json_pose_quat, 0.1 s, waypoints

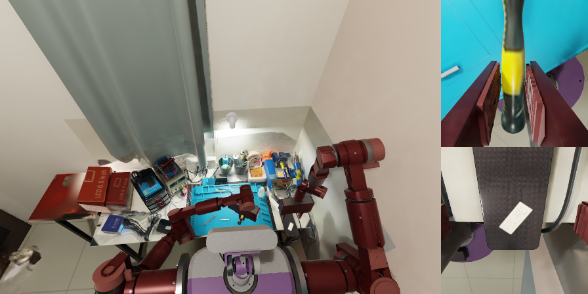R 340 -345 67, -10 0 -100, 5 -100 0, 88. L 347 -69 83, -1 0 -100, -55 -83 1, 17. Camera -100 40 1159, 68 -1 -74, -5 -100 -3
{"right": {"position": [0.340, -0.345, 0.067], "rotation": [0.001, -0.999, -0.023, 0.049], "gripper": 0.088}, "left": {"position": [0.347, -0.069, 0.083], "rotation": [0.001, 0.958, -0.288, -0.006], "gripper": 0.017}}

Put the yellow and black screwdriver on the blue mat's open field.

{"right": {"position": [0.343, -0.345, 0.067], "rotation": [0.001, -0.999, -0.024, 0.048], "gripper": 0.086}, "left": {"position": [0.347, -0.115, 0.068], "rotation": [0.001, 0.958, -0.286, -0.005], "gripper": 0.000}}
